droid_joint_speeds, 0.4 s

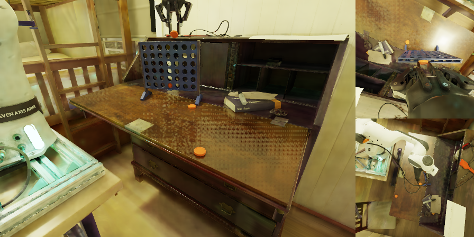R joints 6 -5 -24 -118 -2 117 -36, 514 -170 282, 5 -1 -100, -34 94 -2, 30. Camera -79 -630 269, 72 54 -43, 60 -80 -1

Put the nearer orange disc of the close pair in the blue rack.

[0.00, 0.00, 0.00, 0.00, 0.02, 0.00, 0.00, 1.00]
